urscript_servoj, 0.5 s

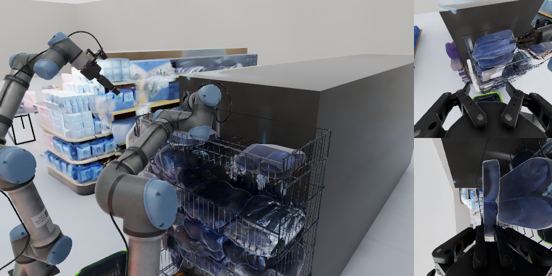R joints -68 -101 -63 -46 132 69, 614 -22 1349, 36 86 -37, -15 -33 -93, 20. L joints -69 -76 -51 -107 63 32, 427 205 1422, 65 -24 -72, -34 -94 0, 87. Camera -279 -1003 1648, 69 65 -31, 68 -73 0
servoj([-1.1948, -1.7601, -1.0951, -0.7952, 2.3024, 1.2062]) # right
rq_move(198) # right
servoj([-1.1962, -1.3333, -0.8960, -1.8603, 1.0971, 0.5530]) # left
rq_move(2) # left

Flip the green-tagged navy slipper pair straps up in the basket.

servoj([-1.1900, -1.7272, -1.0908, -0.8067, 2.2819, 1.2400]) # right
rq_move(254) # right
servoj([-1.2303, -1.1665, -1.1925, -1.4339, 1.1670, 0.4884]) # left
rq_move(0) # left
